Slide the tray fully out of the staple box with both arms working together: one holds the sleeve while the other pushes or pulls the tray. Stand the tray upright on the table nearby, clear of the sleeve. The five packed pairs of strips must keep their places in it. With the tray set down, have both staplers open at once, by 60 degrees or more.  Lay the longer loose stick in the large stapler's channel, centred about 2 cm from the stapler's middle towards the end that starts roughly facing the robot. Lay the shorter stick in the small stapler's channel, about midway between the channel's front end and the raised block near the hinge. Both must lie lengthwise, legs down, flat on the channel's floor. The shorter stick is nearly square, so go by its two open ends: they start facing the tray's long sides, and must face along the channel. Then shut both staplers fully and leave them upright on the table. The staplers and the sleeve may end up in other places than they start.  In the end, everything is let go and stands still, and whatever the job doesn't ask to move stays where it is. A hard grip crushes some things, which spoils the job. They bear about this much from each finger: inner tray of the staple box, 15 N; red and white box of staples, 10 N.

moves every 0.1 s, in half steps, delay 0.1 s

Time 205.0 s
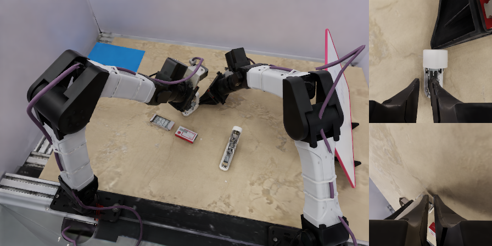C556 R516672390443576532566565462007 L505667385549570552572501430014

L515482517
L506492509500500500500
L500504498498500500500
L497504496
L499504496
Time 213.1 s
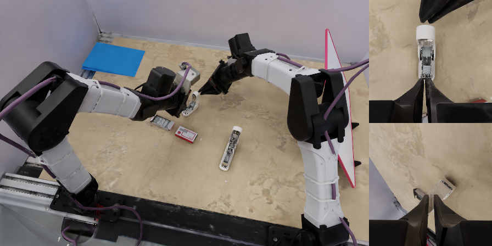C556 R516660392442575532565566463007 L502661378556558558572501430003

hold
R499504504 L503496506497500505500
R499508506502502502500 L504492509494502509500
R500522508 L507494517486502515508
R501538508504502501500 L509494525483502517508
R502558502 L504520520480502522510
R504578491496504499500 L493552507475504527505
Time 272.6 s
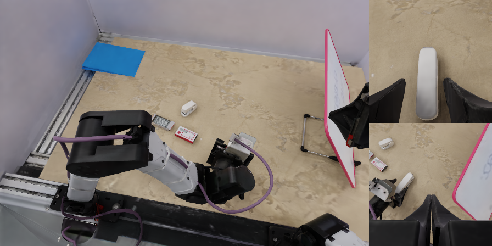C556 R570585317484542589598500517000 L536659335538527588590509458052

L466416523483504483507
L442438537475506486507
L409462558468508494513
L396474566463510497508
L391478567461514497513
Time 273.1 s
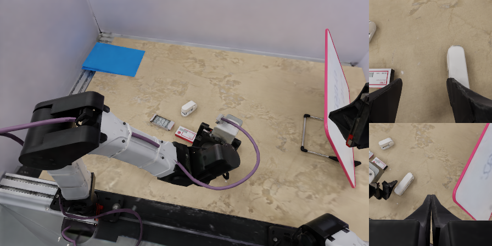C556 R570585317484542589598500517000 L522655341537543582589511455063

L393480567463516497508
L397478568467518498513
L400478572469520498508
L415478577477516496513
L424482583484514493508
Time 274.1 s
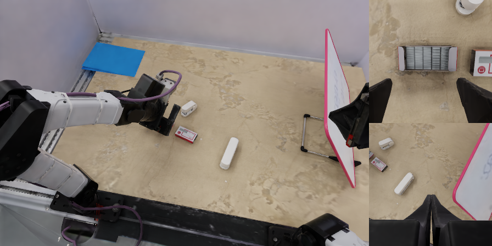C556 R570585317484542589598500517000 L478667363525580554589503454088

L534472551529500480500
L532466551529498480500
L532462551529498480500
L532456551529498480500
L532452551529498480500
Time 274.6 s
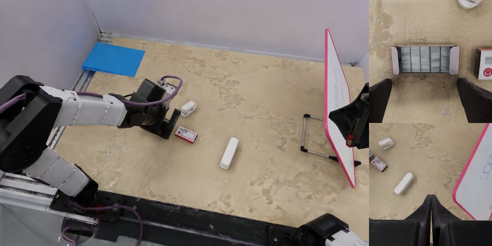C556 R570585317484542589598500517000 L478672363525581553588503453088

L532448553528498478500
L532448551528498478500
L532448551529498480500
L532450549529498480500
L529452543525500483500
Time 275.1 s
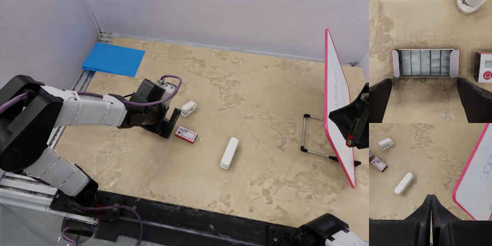C556 R570585317484542589598500517000 L479671364526580554588503453088

L525456536521500484500
L520464531518500486500
L517474523512500490500
L511486514507500495500
L505496505
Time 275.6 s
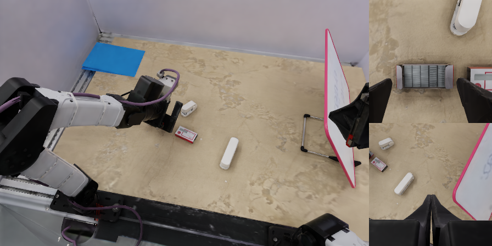C556 R570585317484542589598500517000 L482666369532572561588501453088

hold
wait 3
L498506500
L496512501
L496512503
L496512501
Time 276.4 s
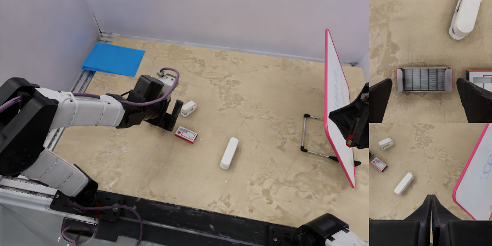C556 R570585317484542589598500517000 L482665370532571563588501453088

L496514499
L495516497
L495516495
L495516495
L495516495
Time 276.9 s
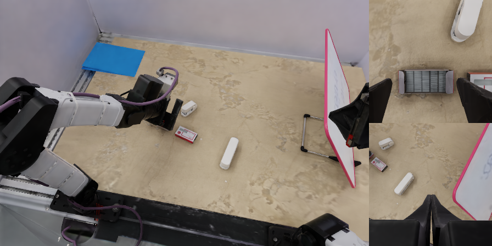C556 R570585317484542589598500517000 L482665370532570563588501453088

L497510496
L500506498
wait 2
L502500502502498500500
L502500502
L503506504502498498500
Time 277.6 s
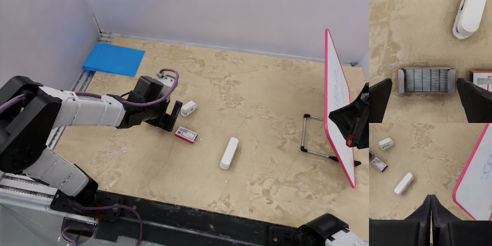C556 R570585317484542589598500517000 L481667370532571562588501453088

L503510504
L502516502
L502518500
L502516500
L502510500
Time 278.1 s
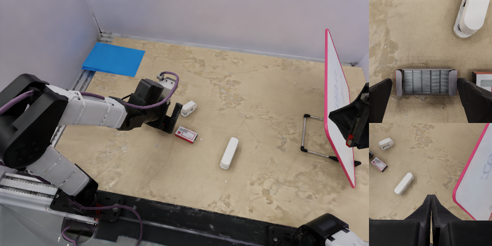C556 R570585317484542589598500517000 L481670370532572562588502453088

L502504502502498500500
hold
L502498502500498500495
L502498502500498500495
L502498502500498500495
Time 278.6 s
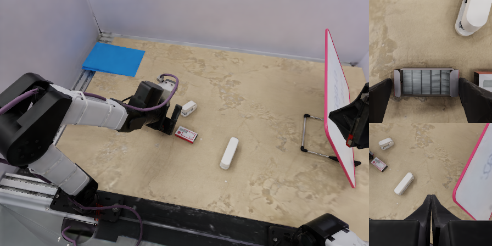C556 R570585317484542589598500517000 L481671370532572562588501453086

L502498502500500500495
L502496502500498500495
L502496502500498500495
L502496502500498500495
L502496502500500500495
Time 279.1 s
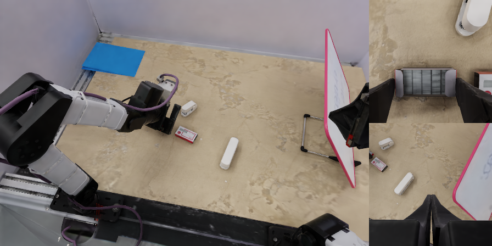C556 R570585317484542589598500517000 L481671370531572562589502454078

L502496502500500500495
L502496502500500500495
L502496502500500500495
L500498502500500500495
L500498500500500500495
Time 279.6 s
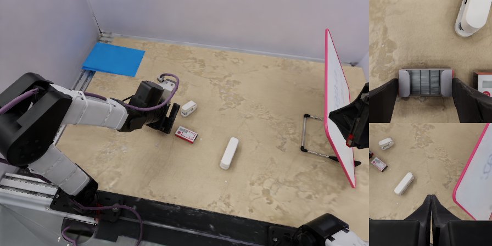C556 R570585317484542589598500517000 L481671370531572562589501454069

L500500500500500500495
L500500500500500500495
L500500500500500500495
L506480511505500495508
L514462520509500492500
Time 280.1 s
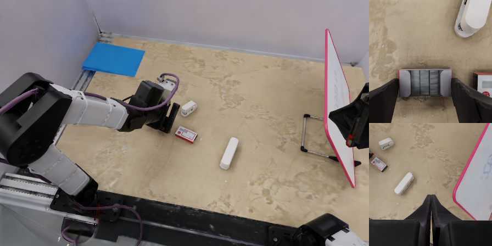C556 R570585317484542589598500517000 L482671370531572562589501454068

L514464518509500494514
L511468514507500495506
L500474502504500497511
L495476495500500500500
L492464491498500500505
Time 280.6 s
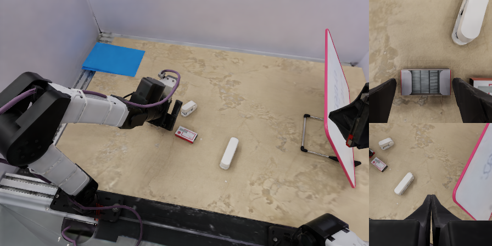C556 R570585317484542589598500517000 L483668371532571563589501454079

L492454489496502503500
L481434485
L468422480494504503500
L451408479494504503500
L439400479493504503500
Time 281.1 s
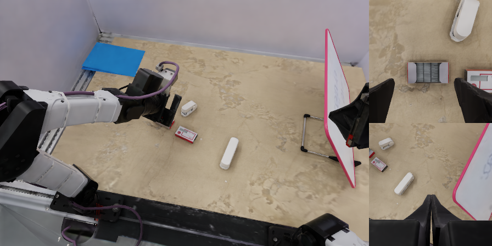C556 R570585317484542589598500517000 L481658370531571563589501454081

L445418488496504503500
L458442494498504502500
L478478490496506503500
L488496490494508503500
L497498493498508500500
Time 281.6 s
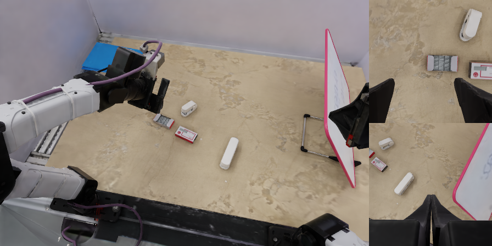C556 R570585317484542589598500517000 L473644371530571564590501457081

L499494496500506500500
L500492500502506498500
L500492500502506498500
L500492500
L502492500
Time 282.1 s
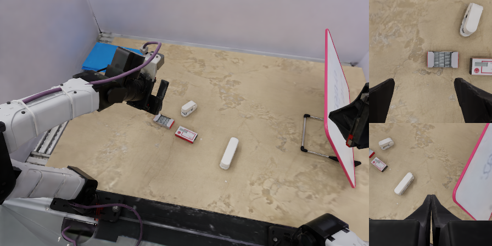C556 R570585317484542589598500517000 L473645370530572562589501455081

L502492500
L502496500
hold
hold
hold
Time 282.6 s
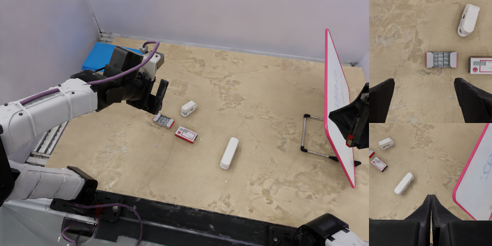C556 R570585317484542589598500517000 L473644370532572562589501453081

hold
hold
hold
hold
hold
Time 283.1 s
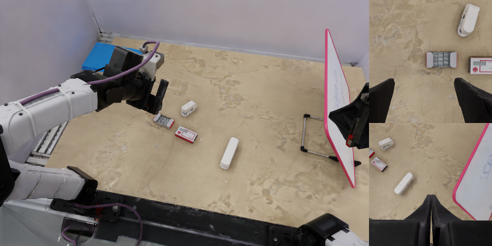C556 R570585317484542589598500517000 L473644370532572562589501453081

hold
hold
hold
hold
hold
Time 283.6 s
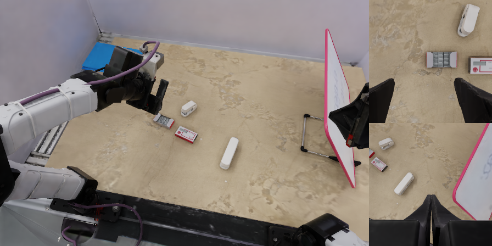C556 R570585317484542589598500517000 L473644370532572562589501453081

done
